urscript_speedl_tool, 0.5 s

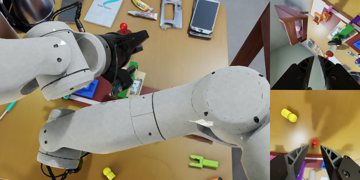R -120 775 205, 5 97 25, -97 -1 24, 36. L 0 559 354, 45 71 54, -79 60 -13, 22. Camera 834, 0 91 41, 100 0 0

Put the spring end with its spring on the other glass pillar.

speedl(in_tool([0.007, 0.000, 0.041, 0.02, 0.01, 0.00]), a=5) # right
rq_move(151) # right
speedl(in_tool([0.000, 0.000, 0.000, 0.00, 0.00, 0.00]), a=5) # left
rq_move(192) # left
